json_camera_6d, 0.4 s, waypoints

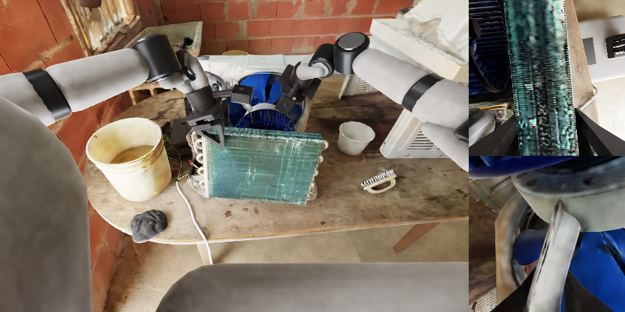R 173 -177 708, -4 28 96, -86 -49 11, 22. L -28 -45 562, 38 74 56, -17 65 -74, 44. Base. Camera 612, -2 -70 -71
{"right": {"position": [0.173, -0.177, 0.708], "rotation": [-0.504, 0.823, -0.262, -0.863, -0.493, 0.111], "gripper": 0.022}, "left": {"position": [-0.028, -0.045, 0.562], "rotation": [0.907, -0.187, -0.378, -0.174, 0.650, -0.740], "gripper": 0.044}, "base": [0.000, 0.000, 0.000]}

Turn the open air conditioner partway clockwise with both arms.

{"right": {"position": [0.201, -0.173, 0.709], "rotation": [-0.510, 0.824, -0.245, -0.860, -0.482, 0.169], "gripper": 0.000}, "left": {"position": [-0.042, -0.075, 0.563], "rotation": [0.918, -0.173, -0.357, -0.139, 0.703, -0.698], "gripper": 0.000}, "base": [-0.002, 0.020, -0.031]}
